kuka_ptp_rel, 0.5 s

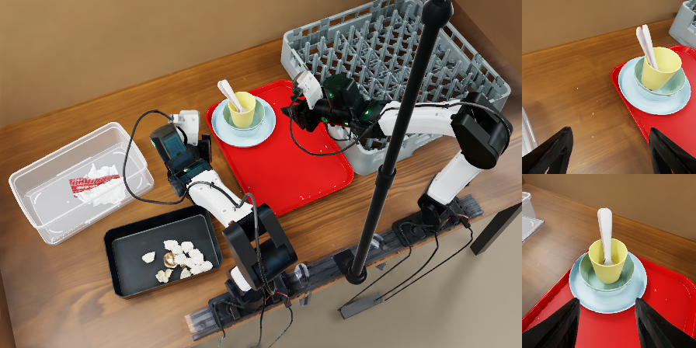R joints 31 82 46 11 1 -1, 371 -20 202, 77 47 -43, 52 -85 0, 40. L joints 14 73 46 -11 31 22, 372 244 210, 78 -36 -51, -41 -91 1, 59. Camera -374 388 1282, 47 -20 -86, -41 -91 0

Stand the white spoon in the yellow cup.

END
